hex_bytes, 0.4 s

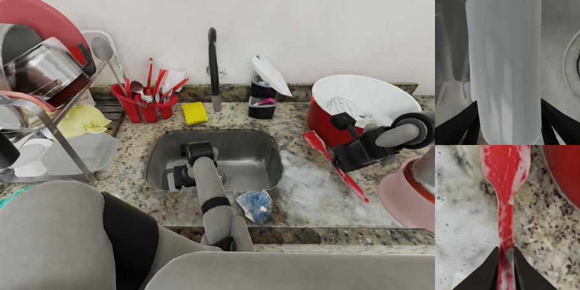R 327 469 383, -6 90 44, 96 -7 27, 14. L -122 643 438, -28 92 25, 93 21 29, 54. Base. Camera 532, -1 72 70, 100 2 0

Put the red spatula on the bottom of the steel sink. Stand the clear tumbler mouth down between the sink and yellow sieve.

85973082187A823711FFF8BB7E97457188F79ACDBD800800800
